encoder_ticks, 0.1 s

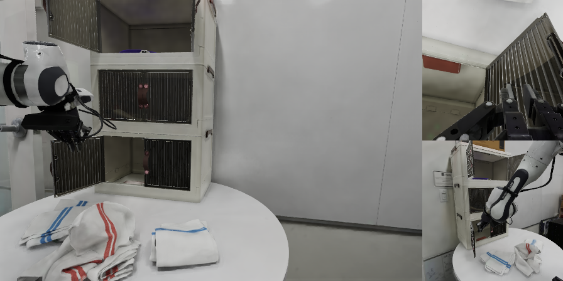R joints 13 31 4 -119 -7 180 4, 674 221 221, 49 17 -86, -32 95 0, 16. Camera 47 -354 347, 98 16 -12, 16 -99 3
2191,2400,2099,696,1971,4101,2088,16

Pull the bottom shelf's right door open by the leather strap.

2178,2436,2077,707,1971,4149,2091,23
